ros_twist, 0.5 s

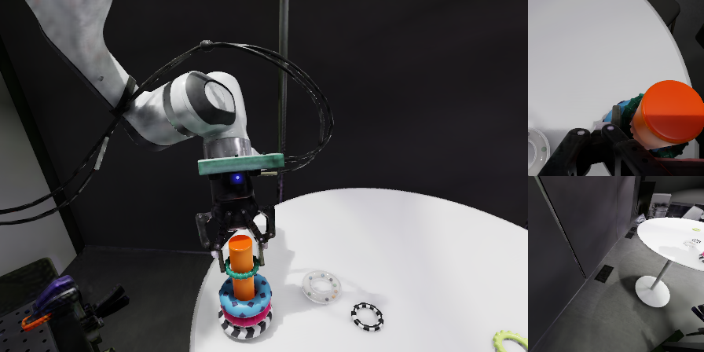R 438 -177 143, -34 -56 -76, -87 49 2, 64. Camera 205 -488 536, 59 64 -49, 73 -68 -1

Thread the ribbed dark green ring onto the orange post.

twist: {linear: {x: -0.001, y: 0.000, z: -0.043}, angular: {x: 0.00, y: 0.00, z: 0.00}}
gripper: {position: 0.024}
